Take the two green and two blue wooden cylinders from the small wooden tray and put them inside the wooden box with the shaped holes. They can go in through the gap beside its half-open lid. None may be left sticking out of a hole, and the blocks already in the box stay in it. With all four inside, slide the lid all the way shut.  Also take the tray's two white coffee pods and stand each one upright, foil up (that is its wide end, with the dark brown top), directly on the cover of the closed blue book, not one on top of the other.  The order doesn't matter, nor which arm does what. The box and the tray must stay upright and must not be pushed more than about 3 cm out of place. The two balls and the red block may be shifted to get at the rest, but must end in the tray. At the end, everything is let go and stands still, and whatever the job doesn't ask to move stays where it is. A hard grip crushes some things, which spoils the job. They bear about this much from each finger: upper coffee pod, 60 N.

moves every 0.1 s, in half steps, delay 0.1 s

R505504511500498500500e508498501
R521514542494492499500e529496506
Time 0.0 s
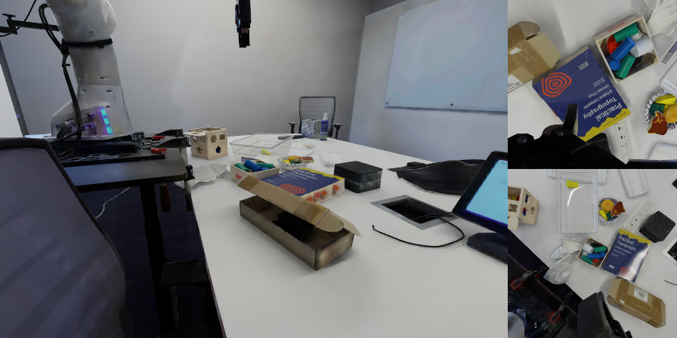C518 R492472425504599513487487598087e378365413

R540528595490484497500e562492517
R559548658485474496500e599490534
R563572721480466493500e632492562
R550596781478458491500e654500595
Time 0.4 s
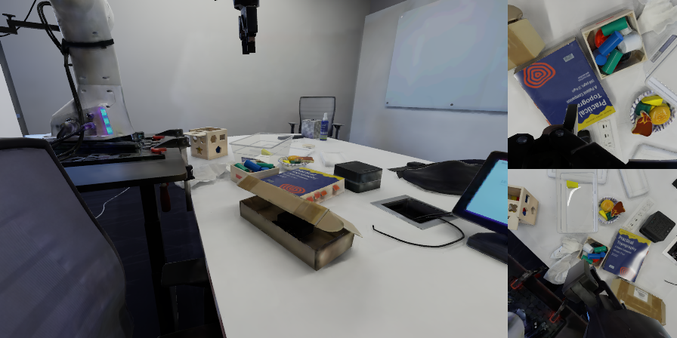C518 R496475440504599511477490597087e384364415

R534578708482468493500e620504583
R506594738484464492500e618514610
R470610773489456488500e607528635
R471584715493466490500e578526606
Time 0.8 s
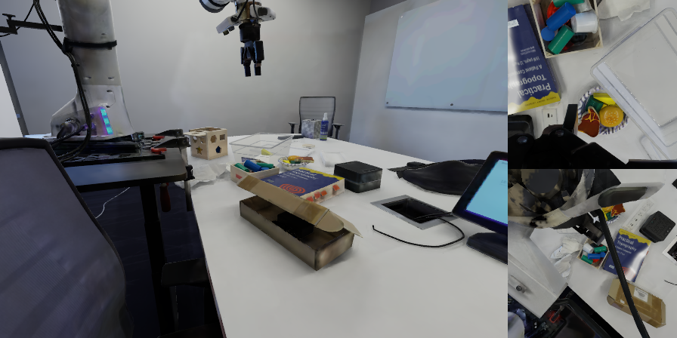C518 R497488479507600505457499590087e401364428

R420606752497460492500e569540631
R372622768498456491500e550554652
R399594701500466493500e532544621
R357610707501464494500e517556634
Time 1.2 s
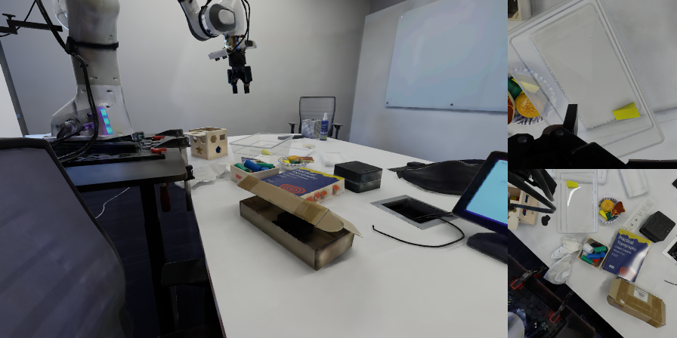C518 R477506523510599506436502576087e410370448

R332616693502462496500e502564635
R375586641502474496500e499550600
R357590630503474498500e488554598
R371578605504478499500e484550583
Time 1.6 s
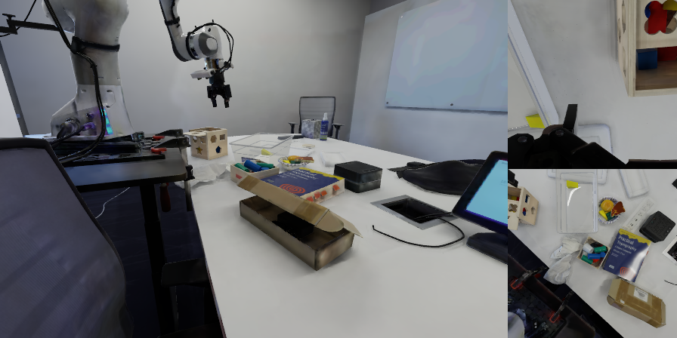C518 R455519545509599509424501565087e409376463

R396562581504482499500e486540565
R438538551503490500500e491528542
R480518527
R507504512
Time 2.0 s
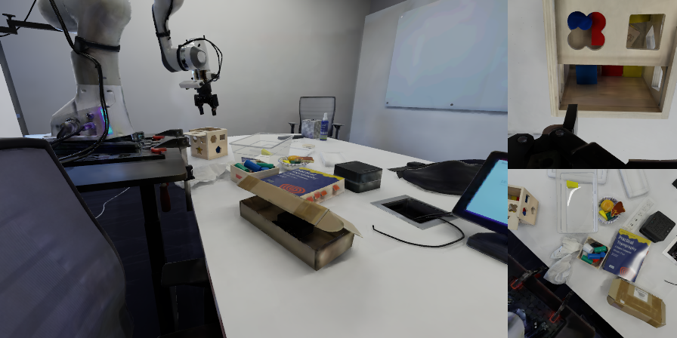C518 R438528556507599511418500558087e407382473

R510498507
R509498506
R510500503
R508500501
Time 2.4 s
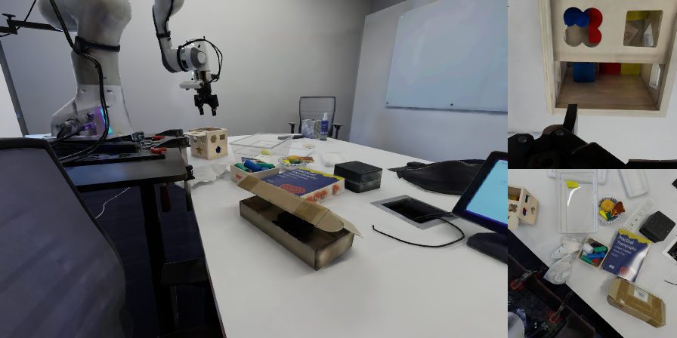C518 R438528557508599511418500558087e407382473

R506502501
hold
hold
hold
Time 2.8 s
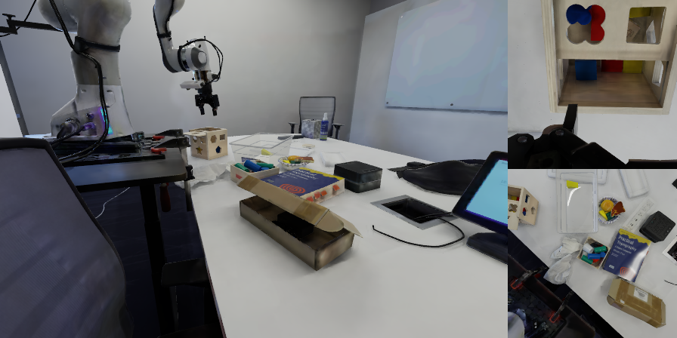C518 R439528557508599511419500558087e407382473

hold
hold
hold
hold
R504524499500500500460
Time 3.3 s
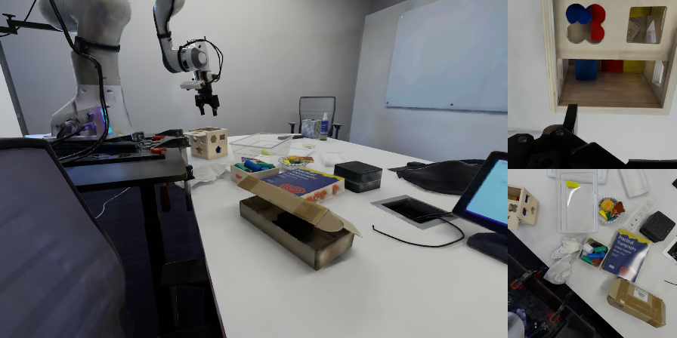C518 R439528557508599511419500558087e407383474

R510550497500502500460
R515574497500504500460
R518588497499504498461
R514584499499502498470
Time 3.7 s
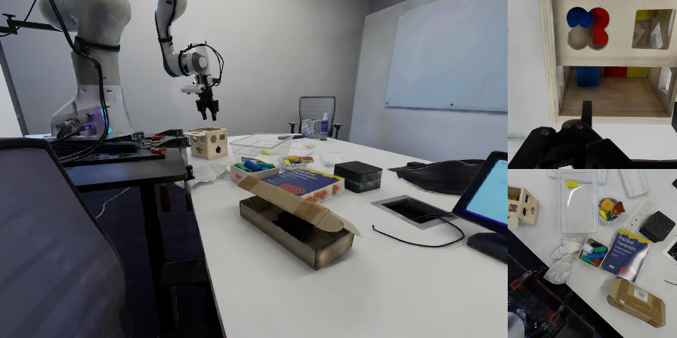C518 R440534556508599511419500559062e409386477

R511574505500502500479
R503560500500500500488
R496550495
R486530481
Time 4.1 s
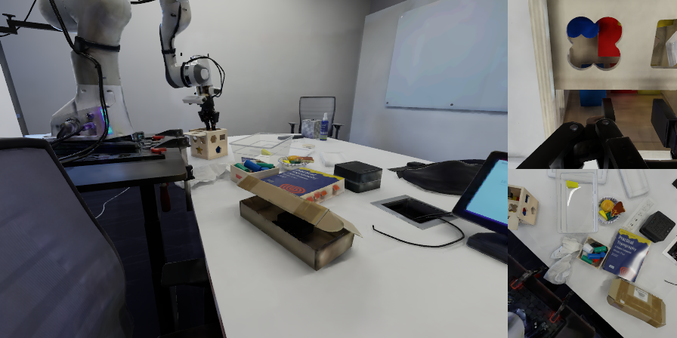C518 R441546555508599511420500560036e411393483

R475514466
R478502469
R473496463
R472492459
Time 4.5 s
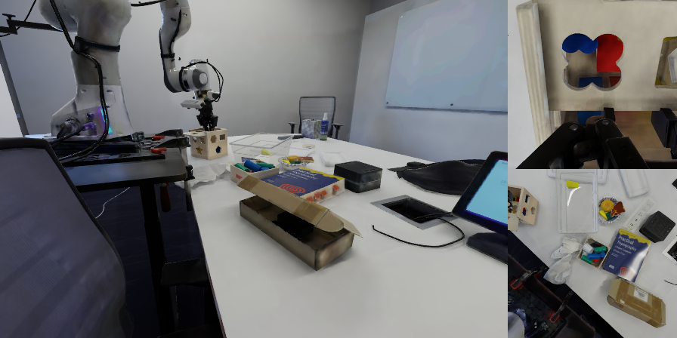C518 R439550553508599512420499559036e411395485

R471490454
R478486459
R479482461
R481480464
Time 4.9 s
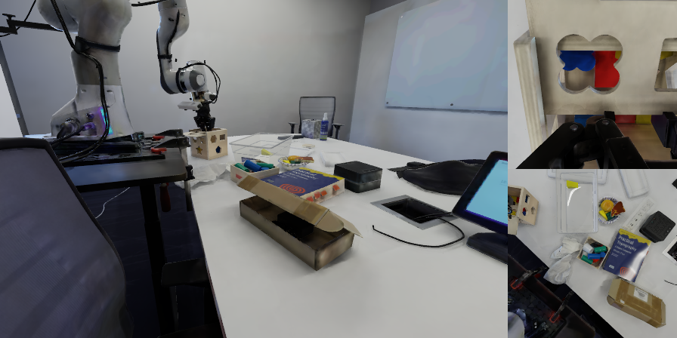C518 R436551550508599512420499559036e410394485

R481480464
R481480464
R480480463
R480480463
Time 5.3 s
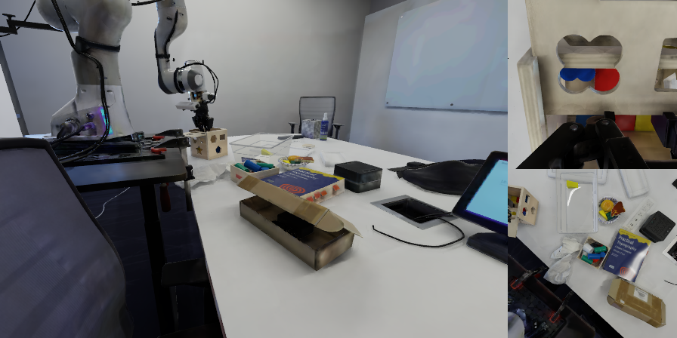C518 R434551548508599512420499559036e409394484

R484480467
R487480472
R491478477
R493478480
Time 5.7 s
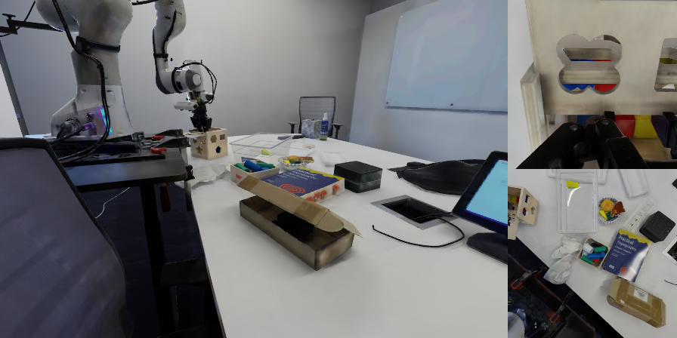C518 R433551545508599512420500559036e408392484

R495480484
R496486488
R498492494
R500500497
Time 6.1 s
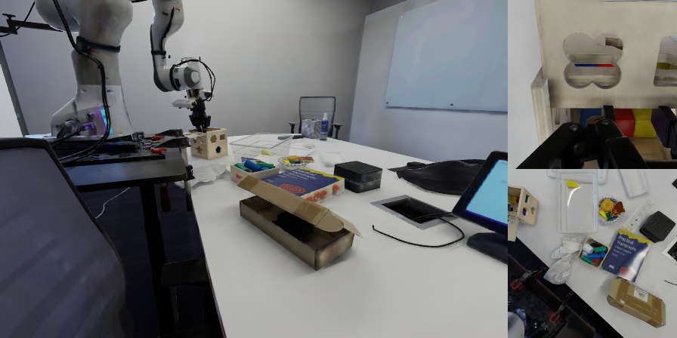C518 R432548544508599512420500559036e407390482

hold
R501506502
R501506502
R501506502
R501506502
R501506502
R501506502
R501506502
R501504502
R502504503
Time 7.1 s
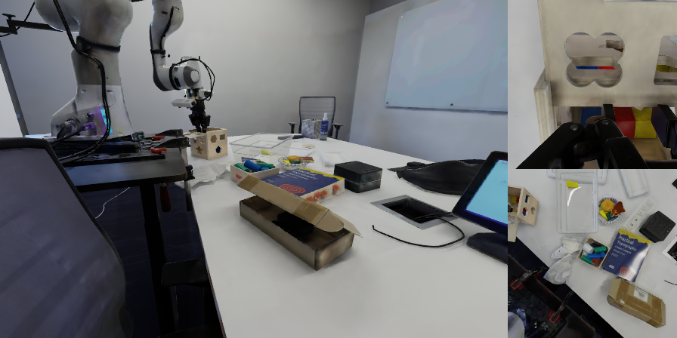C518 R432548543508599511420500559036e407390482

R502504503
R501504504
R501502504
R501502504
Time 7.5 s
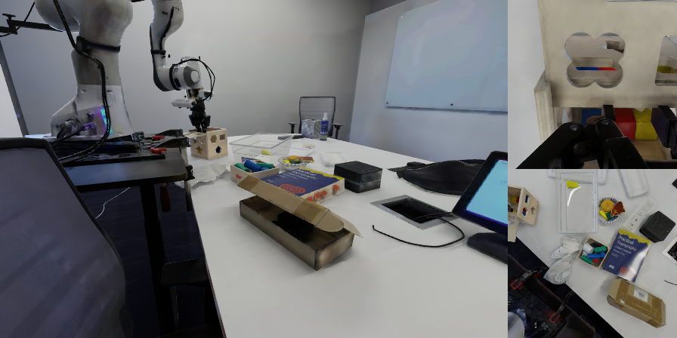C518 R432548543508599511420500559036e407390482

hold
hold
R504482505
R505468506
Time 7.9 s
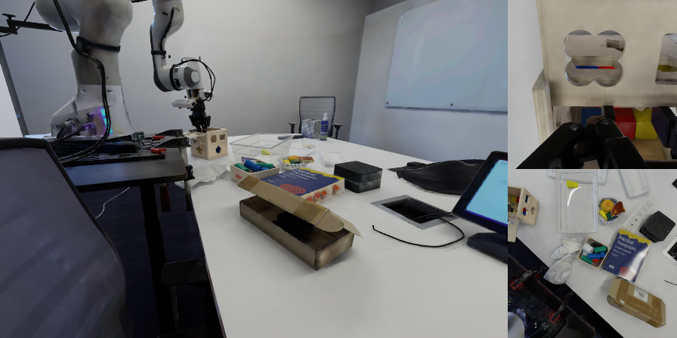C518 R432549543508599511420500559036e407390482

R504424505
R503382500
R499390496
R496416488
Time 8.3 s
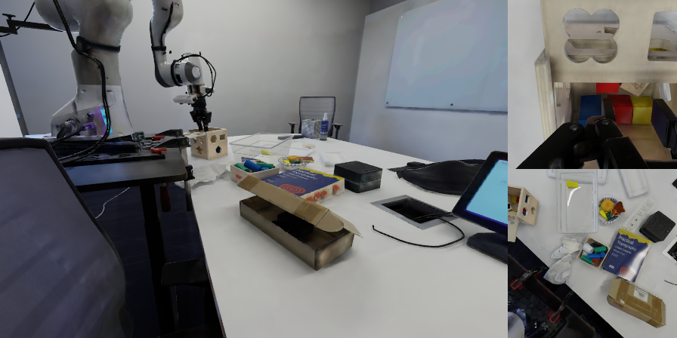C518 R434542546509599511420501560036e406387479

R492452479
R489478475
R492490479
R494490485
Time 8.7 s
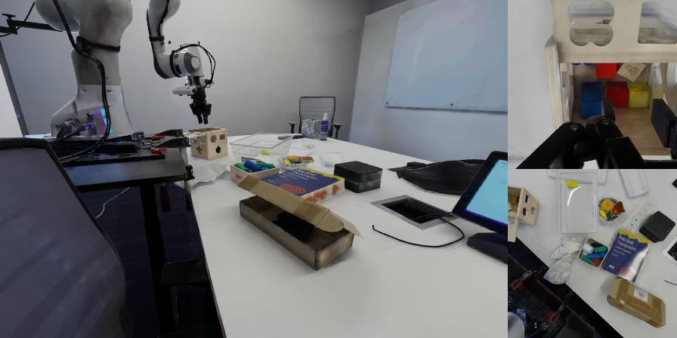C518 R433535545509599510420501560036e404382473

R497490492
R499490498
R501492502
R501496504
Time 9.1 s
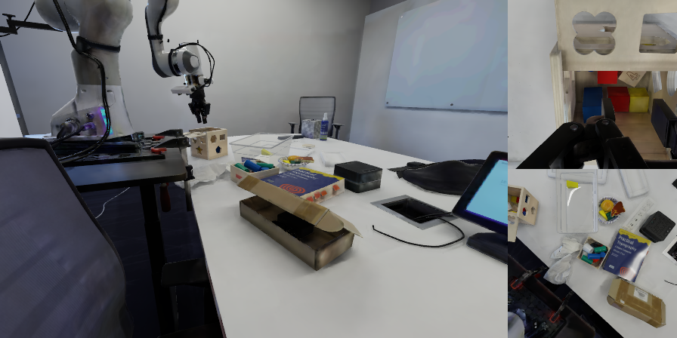C518 R433533544508599511420500560036e404381472

hold
hold
R500504503
R501504502
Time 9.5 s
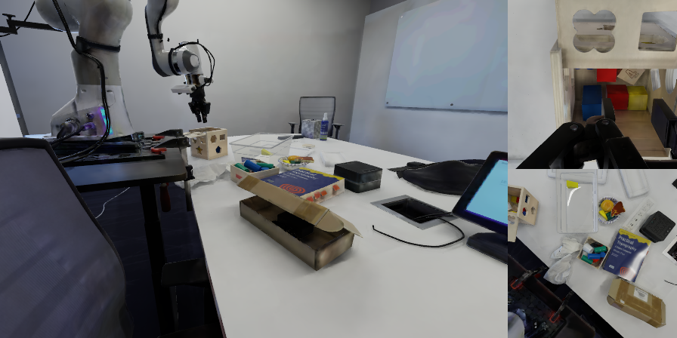C518 R433533544508599511420500559036e404380471

R501504502
R501504502
R501504502
R501504502
R501504502
R501504502
R501504502
R501504502
R501504502
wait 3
R501500504
R501500504
R506500501500502500500e501502502
R523504491498508501500e507502500
R547506476498514504500e518502497
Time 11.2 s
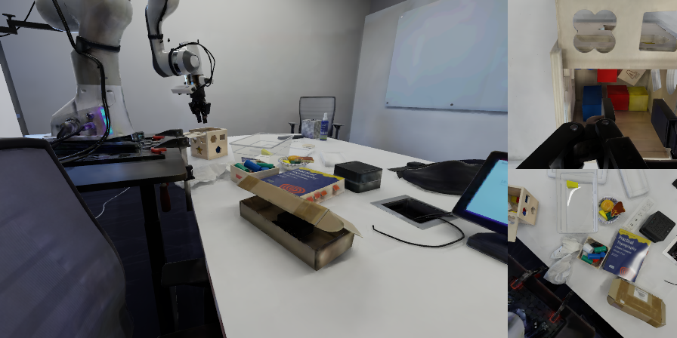C518 R433533544508599511420500560036e405380471

R574510456496522505500e530504493
R599514435494530509500e542504489
R615518413494538512500e550504483
R624522394495544516500e558506477
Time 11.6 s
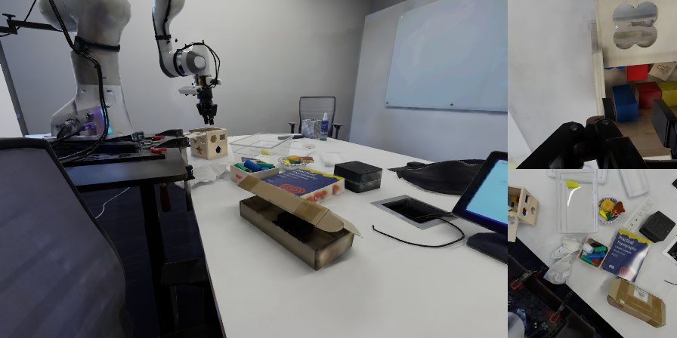C518 R447535536506599508430498571036e411381470

R626524378495550521500e566506471
R623524363499554523500e570506464
R617524355503558525500e572506457
R606524347506560525500e575508450
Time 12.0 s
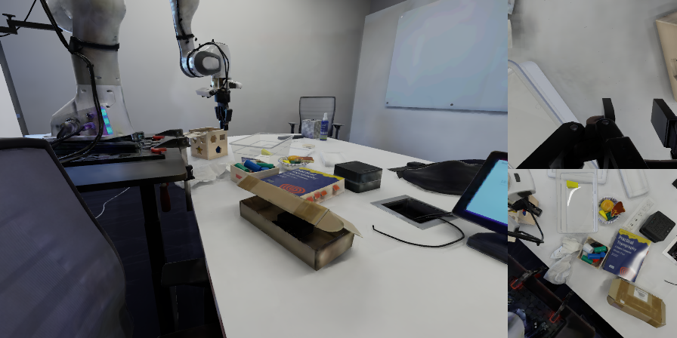C518 R466539517499600507450494586036e420382466

R594524344512564526500e575508443
R582524345516566525500e571508435
R572522348521566522500e568510430
R564520354525566517500e563510424
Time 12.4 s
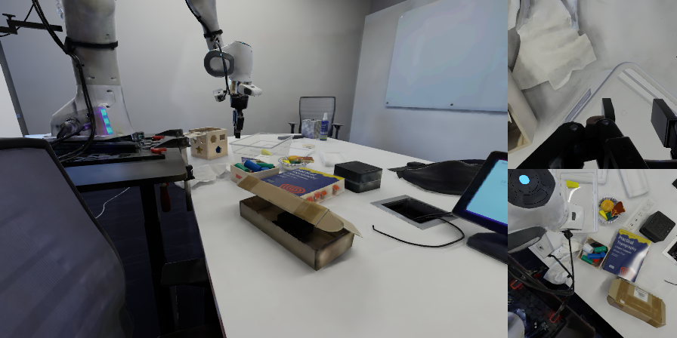C518 R481543491490598514483484597036e431383457

R555516363527564513500e556508421
R550514369529564509500e550508419
R547510378528562504500e542508419
R543508386526558501500e535508422
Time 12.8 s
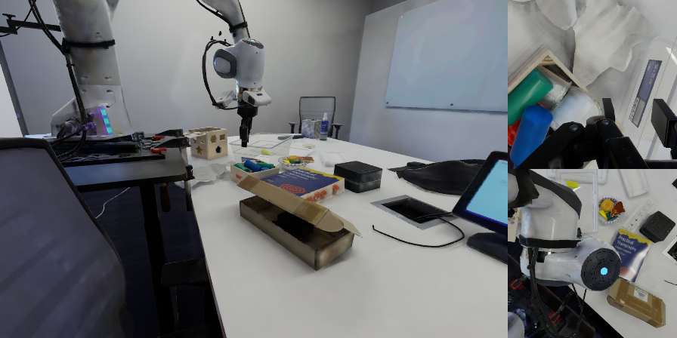C518 R491546468492595531519471594036e440385445

R540506396523554498500e528508427
R536504407521550495500e522506432
R530502419518544494500e516506441
R525502432515536494500e512504449
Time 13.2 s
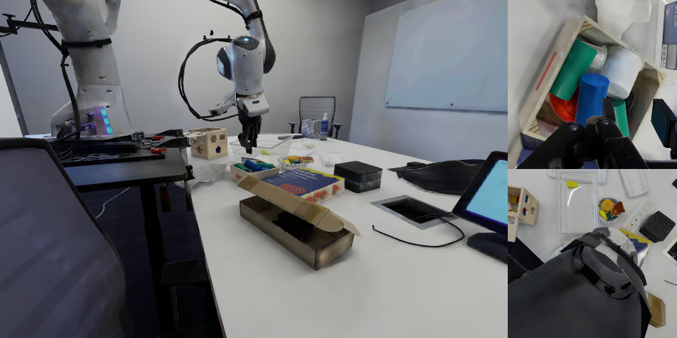C518 R497547451504590543543459580036e445386434

R518502447511528495500e507504462
R512502466506520495500e504502475
R505502484503512498500e502502489
hold
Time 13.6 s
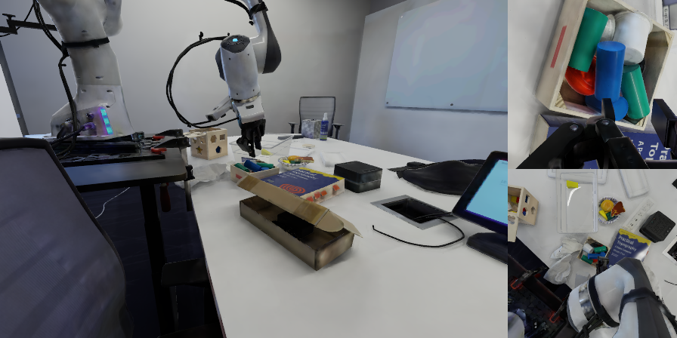C518 R500547442514587547553453571036e446386428

hold
hold
R496502498
R495502496
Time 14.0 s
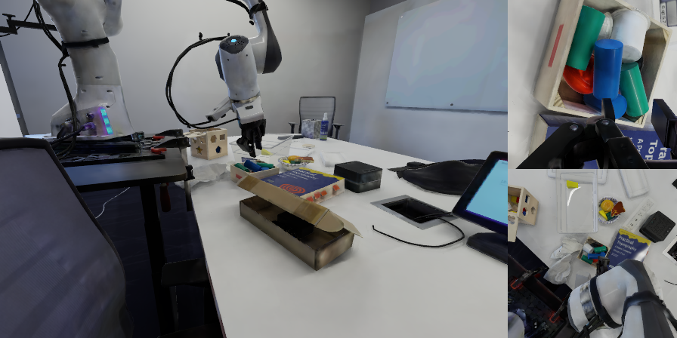C518 R500547443515587548553452570036e446387427

R495500496
R495500496
R498500497
R498500497
R498500497
R498500497
R498500497
R498500497
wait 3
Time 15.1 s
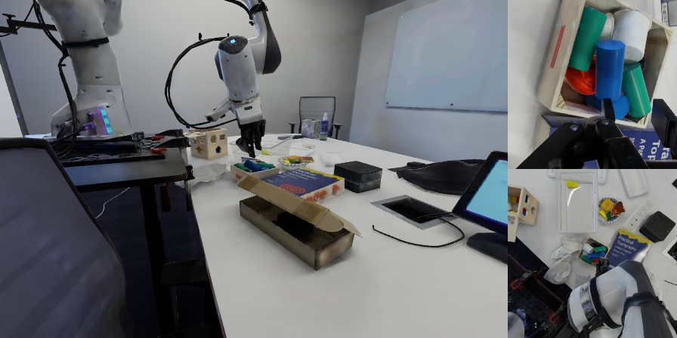C518 R500547442515587547554453570036e446387427

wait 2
R498524507500498500507
R495546514502498499507
R496546515502498499505
R503556520
R509556526
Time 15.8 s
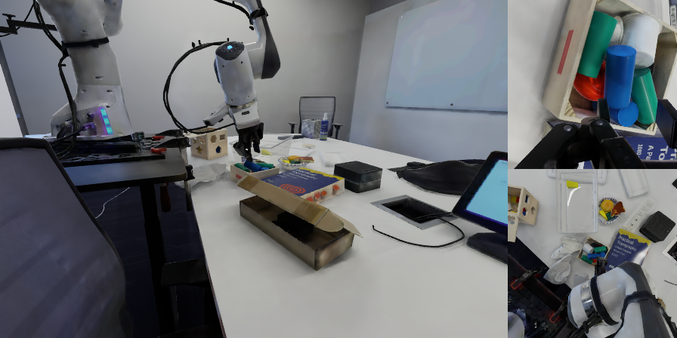C518 R498552443515587547554453570043e449390427

R513544525
R515542524
R515536524
R517532523
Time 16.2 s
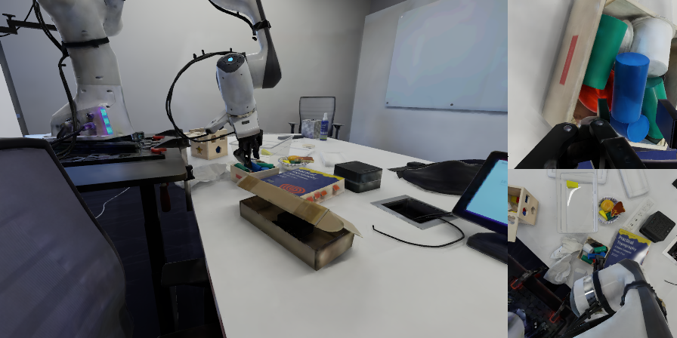C518 R498557445515586548554452570043e452394428

R515530521
R513528518
R512528516
R511522515
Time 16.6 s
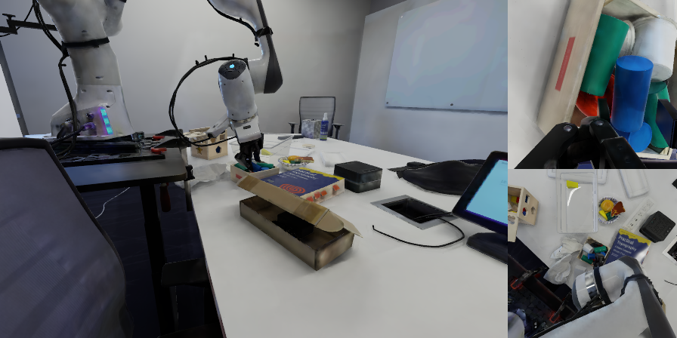C518 R499560447515586549554452569043e455396429

R511522515
R509524516
R508522514
R507518512
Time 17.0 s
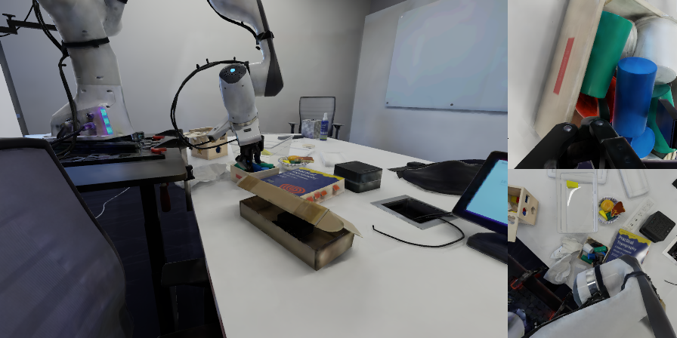C518 R499562448515586549554451569043e456398429

R507514510
R506510508
R506508508
R506508508
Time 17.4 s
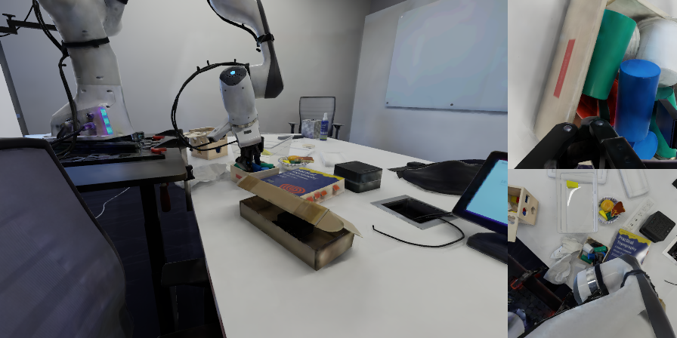C518 R499563449515586549553452569043e457399430

R505508506
R505506504
R503504500
R503504500
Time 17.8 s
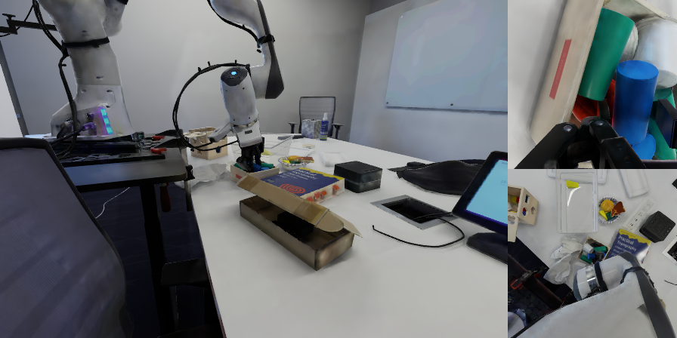C518 R500563449515586548553452570043e457400430

R503504500
R503504500
R500504500503500500460
R500504500503500500460
R500504500501500502460
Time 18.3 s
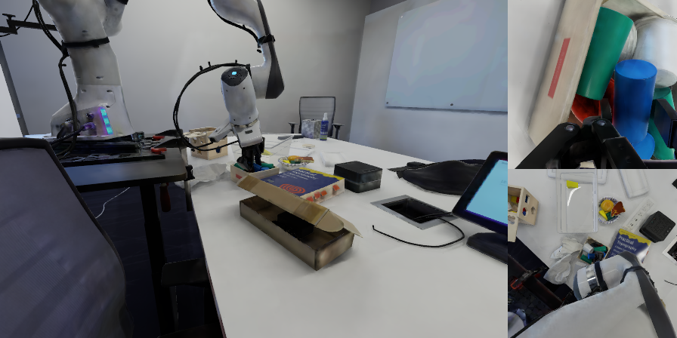C518 R500563450515586548553452570036e457400430

R496508498501500502469
R496506498501500502471
R499502498501500502471
R499500498501500502471
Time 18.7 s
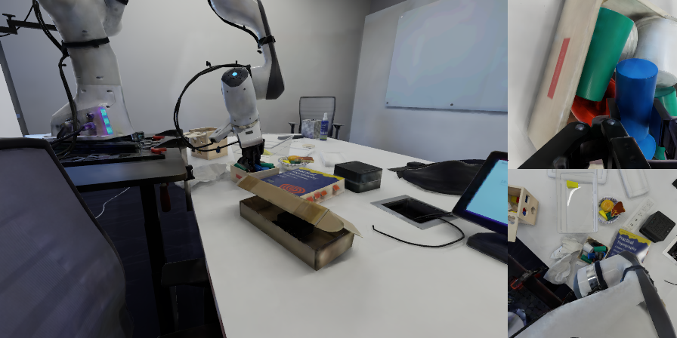C518 R500564450515586548553452570029e457400430

hold
R496492495
R494482492
R492468489
R489454485
R487438482
R486422481
R494396495
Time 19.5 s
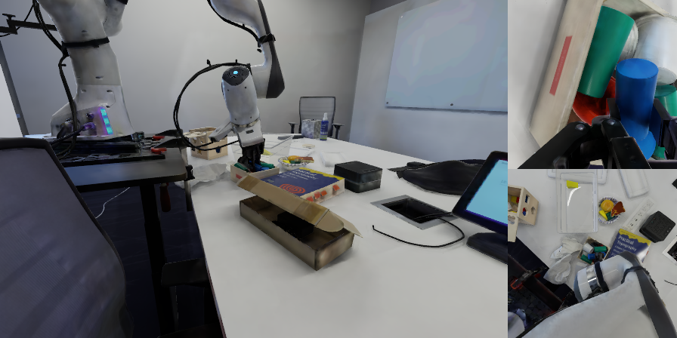C518 R500563449514586548553452570029e456399429

R497374510
R495392514
R487416512
R477446509
